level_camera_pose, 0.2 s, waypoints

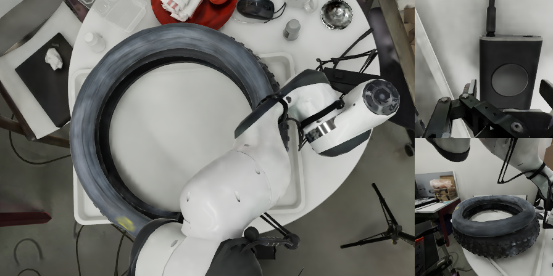R 250 1007 126, -1 100 -2, 98 0 -19, 83. Camera 1045, -9 99 9, 100 9 0
R562752281499600498598500481083

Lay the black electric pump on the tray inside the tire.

R563758282500600499598500481083
